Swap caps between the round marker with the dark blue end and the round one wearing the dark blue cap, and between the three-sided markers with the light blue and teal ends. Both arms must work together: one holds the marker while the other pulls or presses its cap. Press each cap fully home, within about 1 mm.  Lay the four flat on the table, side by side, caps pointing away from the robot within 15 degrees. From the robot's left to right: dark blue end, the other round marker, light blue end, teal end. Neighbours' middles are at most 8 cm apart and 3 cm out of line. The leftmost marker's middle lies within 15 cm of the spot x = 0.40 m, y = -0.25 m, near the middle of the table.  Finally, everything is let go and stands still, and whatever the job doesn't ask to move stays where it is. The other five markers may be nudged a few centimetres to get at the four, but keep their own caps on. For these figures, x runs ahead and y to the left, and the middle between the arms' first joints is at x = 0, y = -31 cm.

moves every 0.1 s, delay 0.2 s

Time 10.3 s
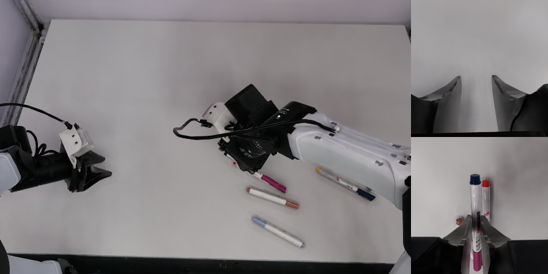C562 R517682321469592525555496584009 L441680324575550543547504412032

R458506506498480499491
R458506505498479499491
R460506505497480499491
R460507505497479499491
R460508504497479498491
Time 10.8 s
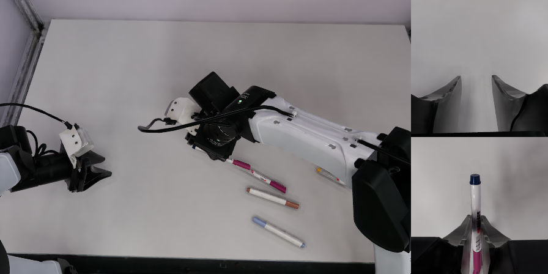C562 R500682328461590518534495594009 L441680324575550543547504412032

R465510502496480498491
R470516498496482497491
R476522495495484497491
R488526493495489496491
R495528493495492497491
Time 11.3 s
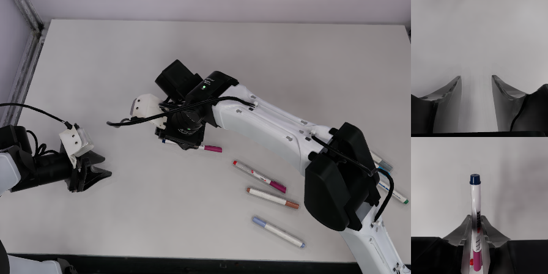C562 R485683333456589511512494599009 L441680324575550543547504412032

R501522491495496497491
R501515493496497498491
R502513493496498498491
R502513493497498498491
R502518494496499498491
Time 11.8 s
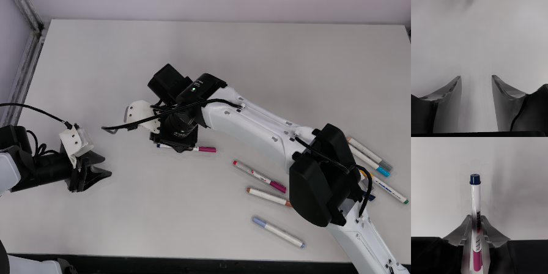C562 R482687333457590507505495600009 L441680324575550543547504412032

R502523494496499498491
R500523495497499498491
R500523497
R499519497
R499515498
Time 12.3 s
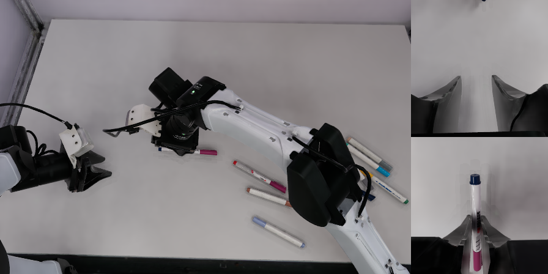C562 R483690332458591505505497600009 L441680324575550543547504412032

R499511498499499500523
R499510498499499500523
R499510497499499499521
R499508497
R499507498
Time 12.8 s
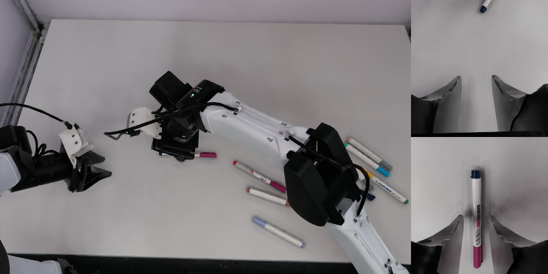C562 R483692332458591505504497600030 L441680324575550543547504412032

R499506498
R499504499
hold
hold
R499491500
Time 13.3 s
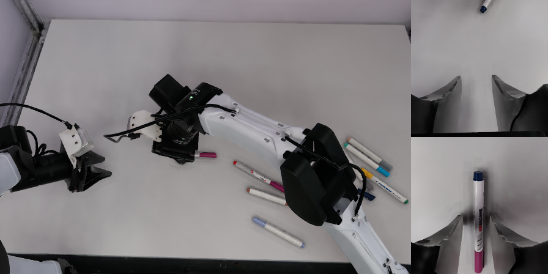C562 R483694332459591503504498600031 L441680324575550543547504412032

R499485500
R500481500500500501500
R500477500500501502500
R505479499499501506500
R510478499500501510500
R515478500500501517500 L509501503500503500500
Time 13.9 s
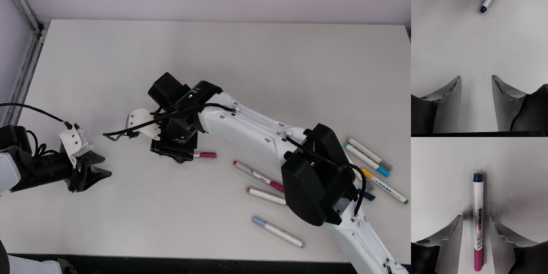C562 R482693332458591503503498600031 L441680324575550543547504412032

R516473505502501524500 L517502505500507500500
R515473511503502528500 L530504510500512500500
R512474514505502531500 L538506514500515500500
R508475514506501531500 L542509516499516500500
R506475512506500531500 L543510516499515500500
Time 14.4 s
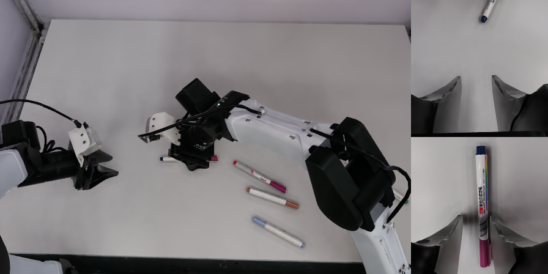C562 R490694328444583499504504600031 L447680325579550536539505408032

R502476512505500525500 L531508514499511500500
R504477511505500524500 L531508515499511500500
R506478510505501523500 L531508515499511500500
R508478508504501521500 L530508513499510500500
R508478508503502517500 L530509509499510500500
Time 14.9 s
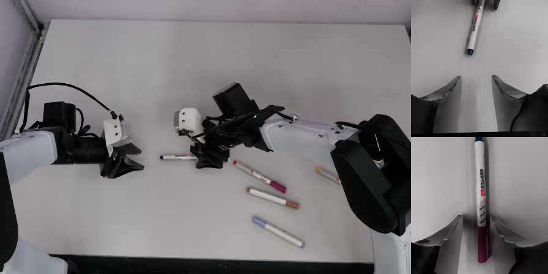C562 R494693329423564501503503600031 L462681329585550520520505402032

R506479508502502514500 L524508508498508500500
R505479506502502513500 L522508509498508500500
R505480506502502511500 L519508507498507501500
R504480506502502509500 L514508503498505501500
R503480506502502506500 L512508499498504500500
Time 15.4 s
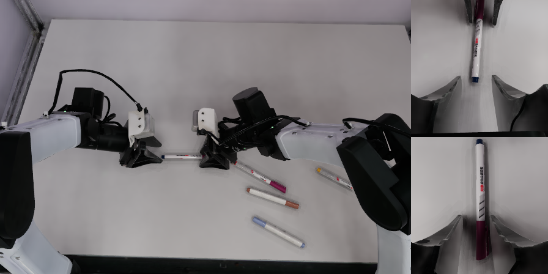C562 R496693329413550502503502600031 L473682334586550509507506400032

R502480506502502505500 L510508499498504500500
R502480505502502504500 L510509501498504501500
R502481505502502504500 L511508502498505501500
R502482505502502503500 L511508501498505500500
R500486504502501503500 L510508500498504500500
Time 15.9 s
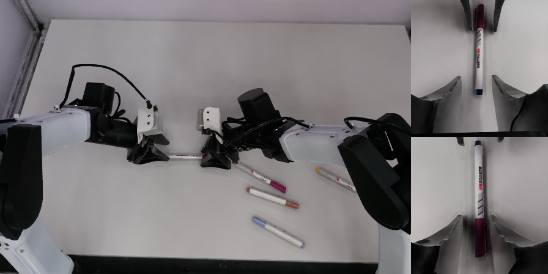C562 R497692330412547502504502600031 L477683335587550505502506400032

R499493502 L507508498498503500500
L505507497498502500500
R501504499 L504507498
R501505499 L503507498
R501505499 L503507498
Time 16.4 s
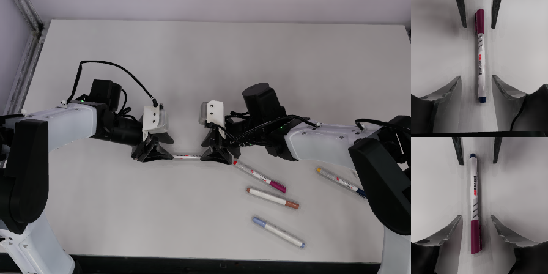C562 R496687331410543505505499600031 L479683336587550502499506400032

R501504499 L503507498
R501504499 L503506498
R501504499 L502503499
R501504499
R501504499
R500503500
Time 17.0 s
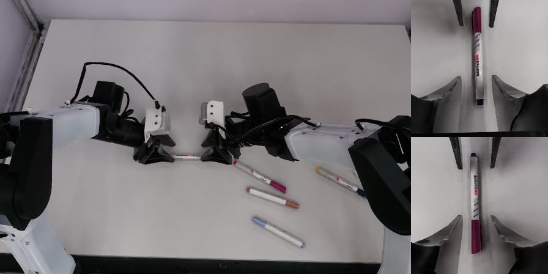C562 R496687331410543505505500600031 L480685335587550500498504400032

R500503500
R500503500
R500503500
R500503500
R500503500
R500502500
R500502500
R500502500
R500502500
R500502500
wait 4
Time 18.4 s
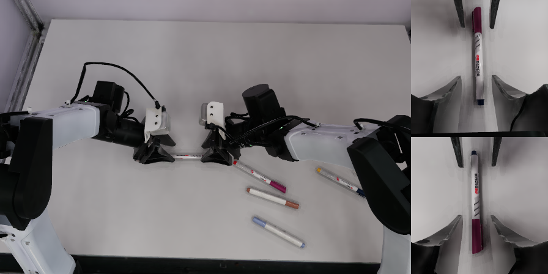C562 R497688331410544504505500600031 L480685335587550500497504400032

R506505500500498500500 L506503499
R510510499500497500500 L510507498500499500500
R511511499500497500500 L511508497
R509512498500497500500 L510513495
R505512496500497500500 L506515494497497501500
R503512494499497500500 L504517495497497501500
R503511494 L502516494497497502500
R502509495 L501517495497497502500
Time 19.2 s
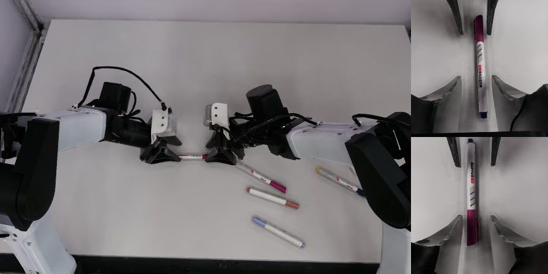C562 R499692332410544503504500600031 L483686335587549501497507400032

R502507496 L499517495497498502500
R502507497 L498517495497498502500
R502507496 L498517494497498502500
R502507496 L498515494497498502500
R502507496500499500492 L498512494497498502492
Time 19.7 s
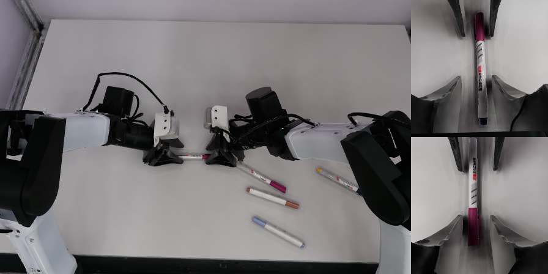C562 R499693332410544502503500600031 L484689335588548501498507400032

R502507496500499500492 L498511494497498502492
R503507496500499500494 L497511493497498503494
R503506495 L497511493497498503500
R503506495 L497511493496498503500
R503506496497500498500 L497511493496499503500
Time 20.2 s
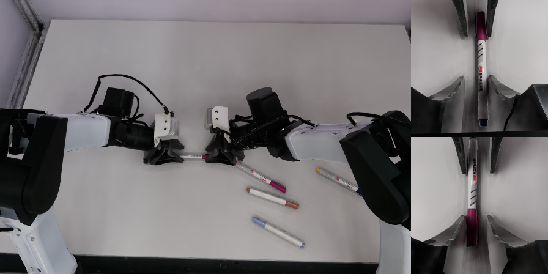C562 R499693332410543503502498600024 L485690336588548502498507400025

R503506496497500498494 L497511493496499504493
R503506496497500498494 L496511493496499504493
R502506496497500498495 L496511494497499504495
R502506498498501498500 L496510495498499504500
R502506499498501498500 L496510496498499504500
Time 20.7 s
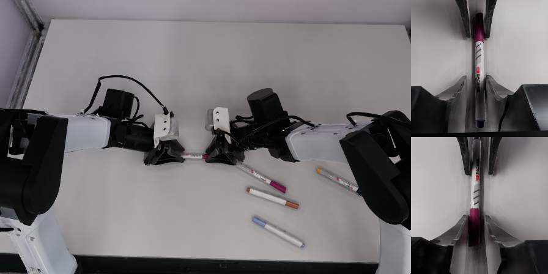C562 R499693331409542501501499600018 L485690335588547502499506400019

R502506499 L496510496498499504500
R502505499498501498482 L496510496498499504481
R502505499499501498482 L496510496498499504481
R502505499498501498487 L496510497498499505489
R502505498498501498488 L496510497498499505492
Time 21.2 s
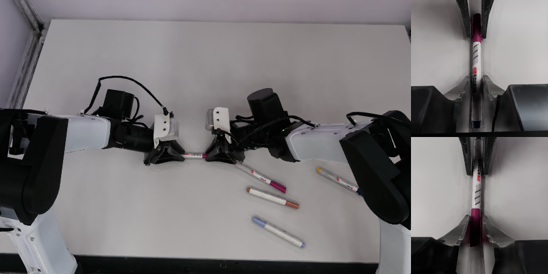C562 R499693331409542501501498600013 L485690335589546501498506400010

R502505498499501498488 L496509497498499504492
R501504499 L496509498499499504492
R501504498 L496509498499499504492
R501504499 L496509498499499504492
R502504498 L496509498499499504492
R502504499 L496509498499499504492
R502504499 L496510497498499504492
R502504498 L496509497498499505492
R501504498 L496509497498499505492
R501504498 L496509498499499504492
R501504498 L496509498499499504492
R502504498 L496509498499499504492
R502504498 L496509498499499504492
R502504499 L496509498499499505492
R502504498 L496509498498499505492
R504503498 L493506498498497505492
R506502499499503499490 L491503498499496504491
R509502499499504499490 L489503498499495504491
R511503498499505499490 L486504498498494505491
R512503499498505498490 L485504498497494505491
R514504499497506497490 L484505498496493505491
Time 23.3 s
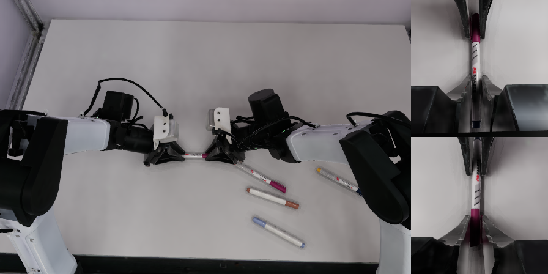C562 R499693331409541502501497600013 L485690334589546502499508400009

R516504499496507496490 L482505498496493505491
R518505499496508496490 L481505498496492505492
R519505500495508496490 L479506498495492505492
R520505500495508496490 L478506499495491505492
R521505501495509495490 L477506500495491505492
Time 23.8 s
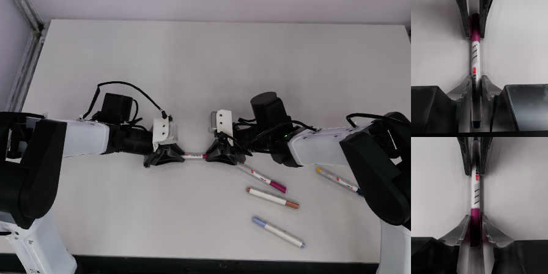C562 R500693331408539504502495600013 L485690334589545504499509400009

R521505502495509495490 L476506501495490505492
R520505502495508495490 L479506502496491506492
R517505502496507495490 L481506502496493506492
R516504502496503495490 L483505502497497506492
R516503501497499495490 L482504502498501506492
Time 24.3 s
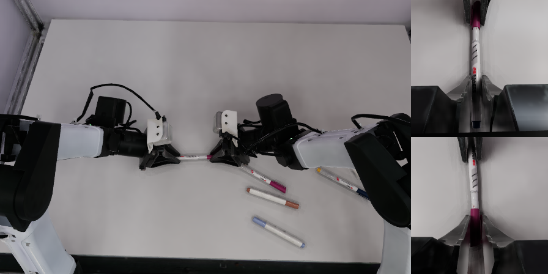C562 R502693331408539506505496600012 L482690333589545506503507400009

R517501501497497496490 L482502502498503506492
R516499501497495496490 L484499502498505505492
R513499501498497496490 L487500501499504504492
R510499501499499497490 L490500500499502503492
R507499502 L492500500
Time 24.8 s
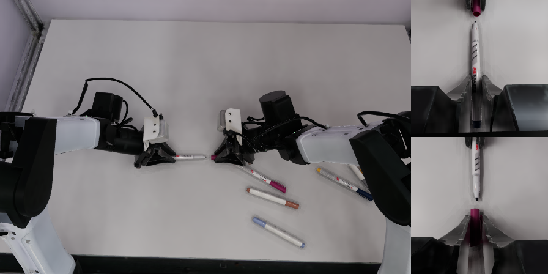C562 R505693331409541502501499600012 L479690334588548503500505400009

R506498502 L493500501
R506499502 L494500502
R505498502 L494500502
R505499502 L494500502
R505498502 L496500503
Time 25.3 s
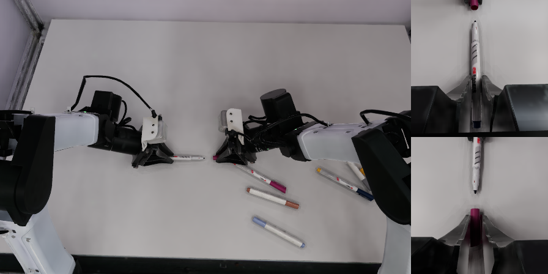C562 R506693330409541500499499600012 L478690333587548501498505400009

R505499502 L497500503
R505499502 L499500503
R505498502 L499500503
R505498502 L500500503
R505499502 L500500503
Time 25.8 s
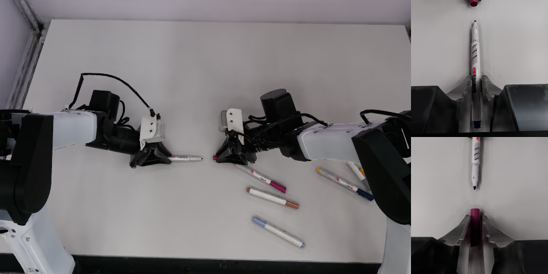C562 R506693330409541500499499600012 L477690333587549500499503400009

R505499502 L500500503
R505499502 L500500503
R505499502 L500500503
R505499502 L500500503
R505499502 L500500502
R505498502 L500500502
R505499502
R505499502
R505499502
R505499502
R503499501499502498534 L500484501
R501500500499502498534 L499470501
R500500501499502498530 L499465500
R500501507503504497500 L501467498
R501502509503504497500 L504470496501501496492
R500501509504504497500 L506474495501502495492
R500501509504504497500 L507476495501502494492
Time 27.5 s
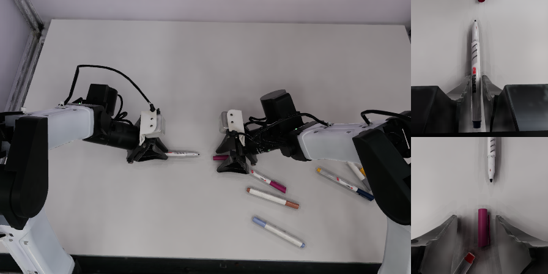C562 R506693328409540496497503600044 L475687335584554502500504400009

R506487510504504497500 L508475496501502493492
R511473510504504497500 L508475497502502493492
R516460510504504497500 L509476498502502493492
R515458511504504498500 L508480498502502493492
R508460513506503502500 L506488484500502494492
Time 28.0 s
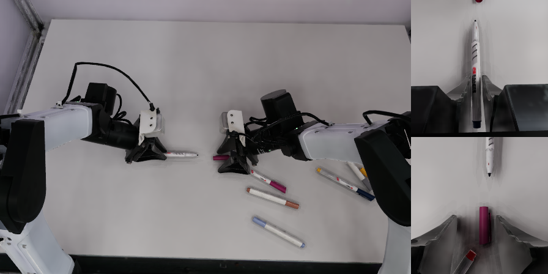C562 R508693327410543496498504600045 L475685334583555502500504400009

R497461515510500506500 L503496470499502495492
R490461517513499508500 L500501455498502498492
R489461518513499508500 L498506448498502499492
R488461519514499508500 L497507449
R488461519514499508500 L496510450
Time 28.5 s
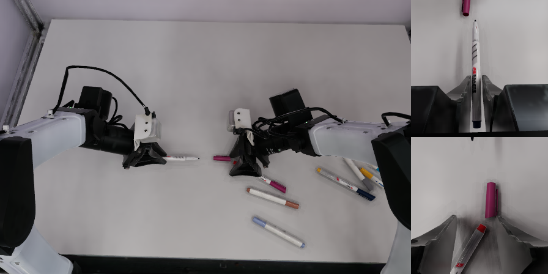C562 R514692325413550497503512599045 L475680327586552502499505400009

R488461519514498509500 L496513450499502500492
R489465518512498508500 L497513460
R502476511510501503500 L498517470
R516489502506503498500 L498522477
R533500494501507491500 L499525483
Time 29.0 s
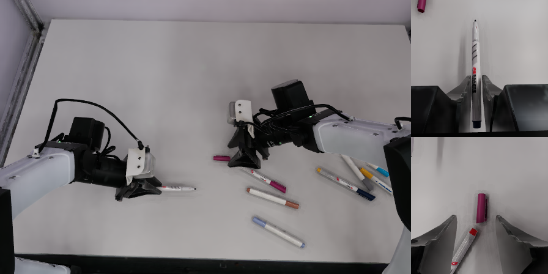C562 R512684329412547501503504600045 L473681310586552501498505400009

R545509488498510486500 L499523490
R544515486496510485500 L500518496
R546519483494511483496 L500518497
R548521482493511482500 L499518494
R548522481492511482500 L499518493
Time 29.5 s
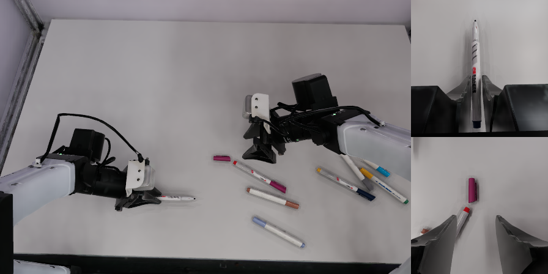C562 R522678330415552512511496599045 L473685306586552501497506400009

R551520481492511481500 L499515492
R553520480491512480500 L499514492
R550520479491511481500 L499513491497501500492
R552521478490511481495 L499513491497501500530
R553521477489511481495 L499511492497500500530
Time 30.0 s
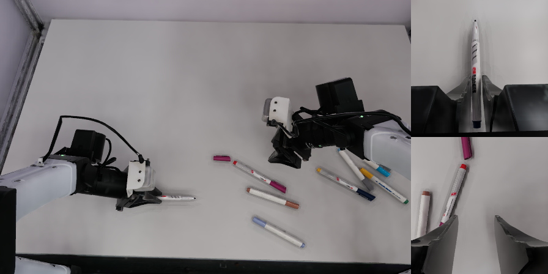C562 R537678327428565522524495597042 L473686307586552501497507400009

R550521477488511482500 L500507495498500500526
R552521476488511482500 L500502499
R552520474487511482500
R549519475487510483500
R550519474486511482500 L501494501
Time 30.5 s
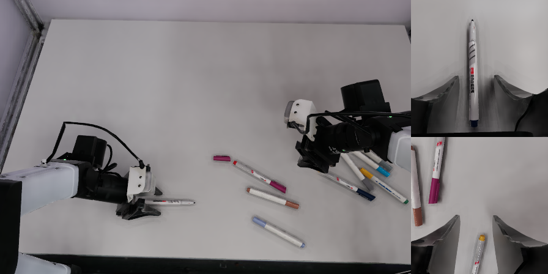C562 R554678324444578528537494593037 L473689304585552499496504400038

R551518474486511482500 L501488501
R545516476487509484500 L501486501
R543514477488509486494 L500482502
R539512479488508487495 L500478504
R529511482490505490500 L493475509502496500500
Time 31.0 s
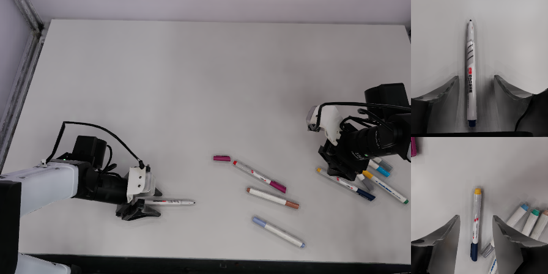C562 R570679319461588527549495587036 L473689304585552499496503400038

R518509485491503493500 L485475513501493500500
R509508488493500495500 L473478519501487499500
R505507491494500497500 L466483523501484499500
R504507492495500497500 L471487518501487499500
R504507493495500498500 L471488519501487500500
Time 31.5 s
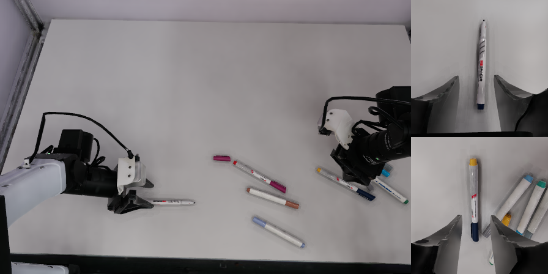C562 R578680316470592524554496584032 L467683308585551507506504400038

R503506494496500498500 L470487521502486500500
R502506495496500499500 L471488520502487500500
R501505497497500499500 L470490520501486500495
R501505498 L475490519501489500495
R500503499 L477491518501489499500
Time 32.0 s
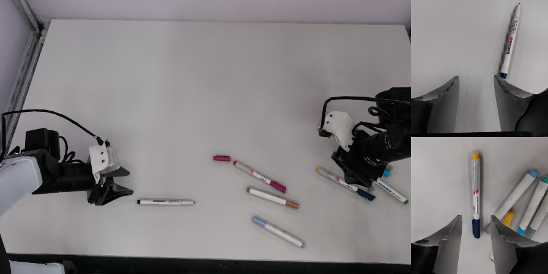C562 R579681315472593521553497585032 L454682315582551525527504404037

L479492517500490499500
L486493513499493499500
L488493512500494500500
L489493512500495500500
L488493512500494500500
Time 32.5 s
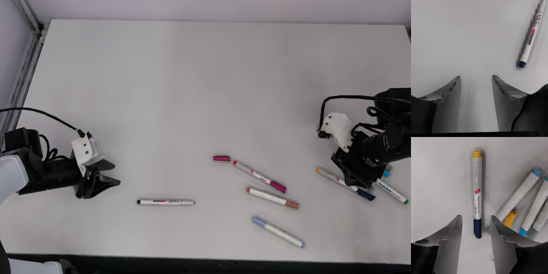C562 R579682314472594520553498585032 L447681319579550535538505408033

L488493512500494500500
L489493511500494500500
L489493511500495500500
L489493511500495500500
L492494510501496500500
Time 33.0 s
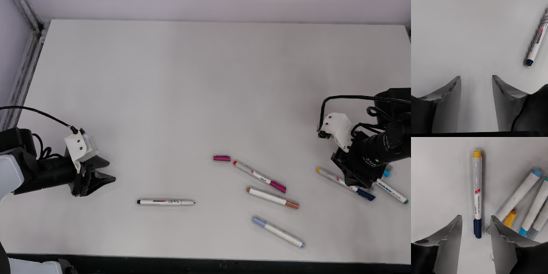C562 R579682314472594520553498585032 L444680321577550539543504410033

L495494508
L497495507
L497495505
L498495504
L498495504
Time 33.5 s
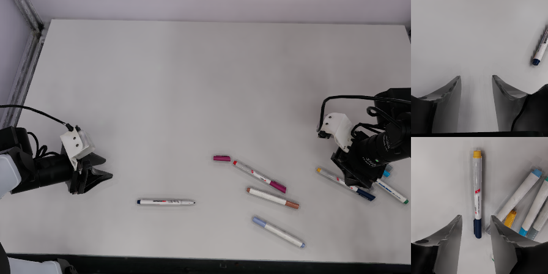C562 R579682314472594520553498585032 L442680323576550542546505411033

L498495504
L498496504
L499497503
L500498501
hold
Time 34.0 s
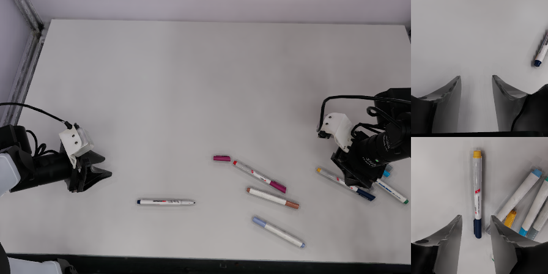C562 R579682314472594520553498585032 L441679324575550543547504412033

hold
R501510500
R503519499
R504530498500500500495
R504537496499500500495
R504532499
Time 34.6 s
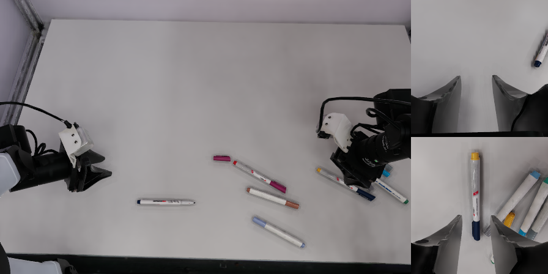C562 R579684314472594520553497585032 L441679324575550543547504412033

R503525502
R502516504
R502512503
R502509501501500501489
R502507499500500501489
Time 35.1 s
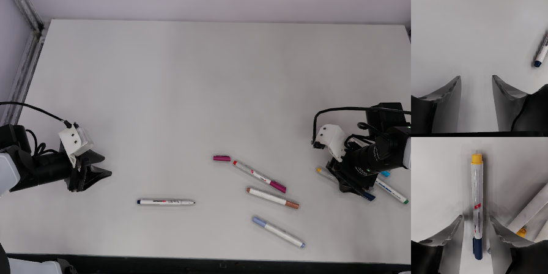C562 R580693314472594520554498584028 L441679324575550543547504412033

R501506497499500501492
R501506496
R500506495
R500506495
R500505495498500501482
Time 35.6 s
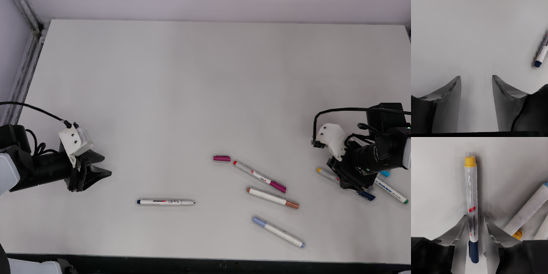C562 R580694315472594521554497584017 L441679324575550543547504412033

R500503496499500501482
R499503495498500501490
R499503494498499500492
R499503494498499500492
R499503495498500500492
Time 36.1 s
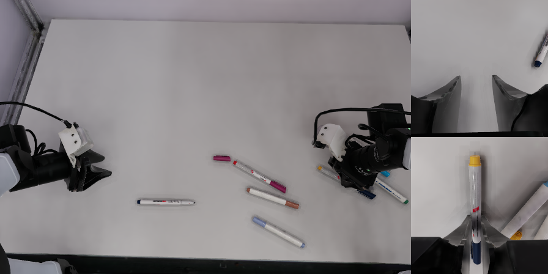C562 R580694315472594522554496584009 L441679324575550543547504412033

R499503495
R499503495
R499479495
R499454495
R499455495
R499459502
R499474502
R499486499
R499488502
R499487505
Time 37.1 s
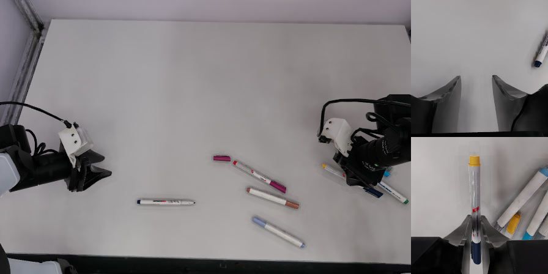C562 R580686313472594518554500584009 L441679324575550543547504412033

R499488506503500500492
R500489506504500500492
R500493504
R500497501
hold
